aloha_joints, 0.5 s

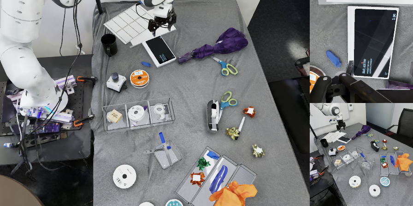R joints 29 31 1 -103 -2 131 96, 550 328 137, -5 -3 -100, 91 41 -6, 88. Camera 453 -558 1071, 3 45 -89, 100 -7 0
[0.515, 0.544, 0.026, -1.791, -0.027, 2.278, 1.678, 1.00]

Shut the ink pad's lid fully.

[0.512, 0.511, 0.027, -1.814, -0.003, 2.257, 1.666, 1.00]
